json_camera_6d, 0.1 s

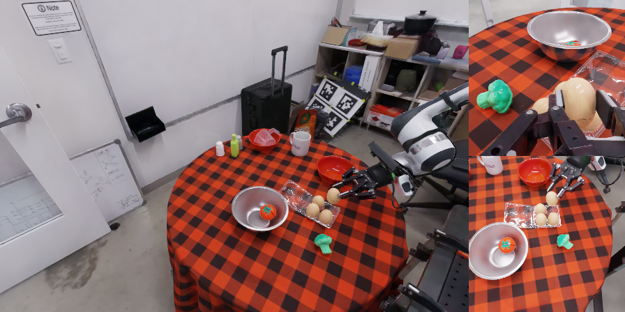R 357 123 816, -89 42 20, -11 -61 79, 39. Camera 733, -4 -79 -61
{"arm": {"position": [0.357, 0.123, 0.816], "rotation": [-0.449, -0.676, -0.584, -0.112, -0.606, 0.787], "gripper": 0.039}}

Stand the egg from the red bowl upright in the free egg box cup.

{"arm": {"position": [0.354, 0.125, 0.817], "rotation": [-0.446, -0.678, -0.584, -0.113, -0.605, 0.788], "gripper": 0.000}}
